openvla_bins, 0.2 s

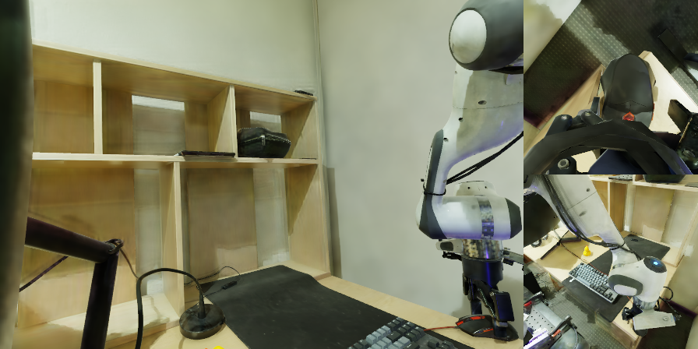R 545 365 610, 5 100 -7, -25 -6 -97, 87. Camera 377, -5 -100 6

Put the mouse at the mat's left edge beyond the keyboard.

128 128 128 128 128 128 254
